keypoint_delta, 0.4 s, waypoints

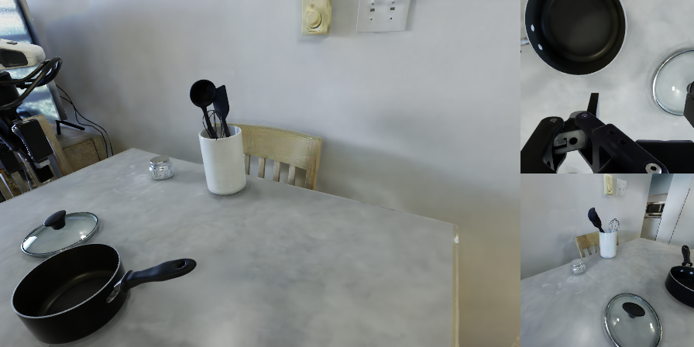R -407 201 428, -2 100 7, -93 -5 37, 79. Camera 443, -3 46 89, 100 6 0

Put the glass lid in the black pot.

R411573614498498510503502467
